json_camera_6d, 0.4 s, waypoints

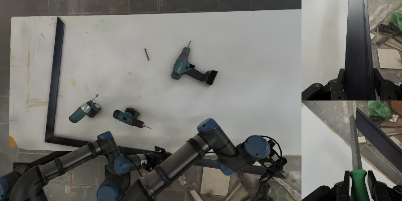R 527 250 922, 52 31 79, -68 71 18, 29. L 95 322 1106, 78 6 62, -8 100 0, 45. Camera 1199, -8 0 -100
{"right": {"position": [0.527, 0.250, 0.922], "rotation": [0.508, 0.635, -0.582, -0.683, 0.708, 0.177], "gripper": 0.029}, "left": {"position": [0.095, 0.322, 1.106], "rotation": [0.619, 0.050, -0.784, -0.079, 0.997, 0.002], "gripper": 0.045}}

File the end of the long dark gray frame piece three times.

{"right": {"position": [0.538, 0.265, 0.936], "rotation": [0.505, 0.640, -0.580, -0.687, 0.704, 0.179], "gripper": 0.000}, "left": {"position": [0.095, 0.324, 1.106], "rotation": [0.618, 0.050, -0.784, -0.079, 0.997, 0.001], "gripper": 0.006}}
